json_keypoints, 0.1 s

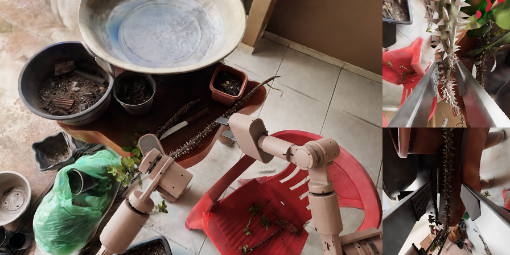R 739 -73 73, 57 43 -70, -55 -42 -72, 50. L 645 140 41, 28 -4 -96, 90 36 24, 23. Camera 384 103 934, 39 -7 -92, -8 -100 4
{"right": {"points": [669.7, -124.4, 156.9, 758.1, -57.9, 98.6, 719.2, -87.3, 48.3]}, "left": {"points": [611.9, 144.9, 156.5, 664.4, 148.2, 46.5, 625.7, 132.8, 36.0]}}

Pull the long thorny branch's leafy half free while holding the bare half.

{"right": {"points": [670.7, -124.4, 159.7, 759.0, -58.2, 101.1, 720.4, -88.0, 51.0]}, "left": {"points": [610.9, 144.7, 164.8, 653.8, 143.1, 52.3, 635.8, 136.0, 47.3]}}
